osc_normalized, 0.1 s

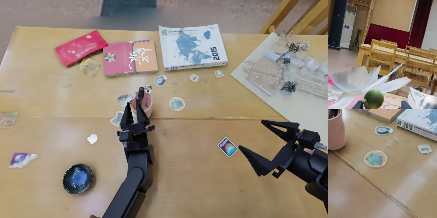R 378 -150 198, 69 59 -42, 65 -76 -1, 98. L 499 177 145, 94 13 30, 6 -97 22, 27. Camera 303 104 617, 35 -4 -94, -4 -100 3

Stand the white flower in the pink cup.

[0.000, 0.000, 0.000, 0.000, 0.000, 0.000, -1.00, -0.116, 0.010, -0.046, -0.004, 0.044, 0.009, -0.35]
